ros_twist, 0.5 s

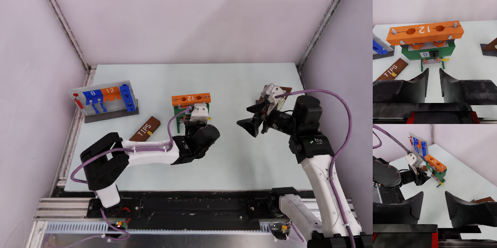R 248 -168 296, 57 79 -23, 81 -59 1, 62. L 305 -4 156, 96 1 -29, 0 -100 -3, 28. Camera -179 16 960, 51 2 -86, 1 -100 -1

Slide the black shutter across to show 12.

right_twist: {linear: {x: -0.003, y: -0.001, z: 0.004}, angular: {x: 0.00, y: -0.02, z: 0.01}}
right_gripper: {position: 0.062}
left_twist: {linear: {x: 0.008, y: 0.000, z: -0.001}, angular: {x: 0.00, y: 0.00, z: 0.00}}
left_gripper: {position: 0.028}
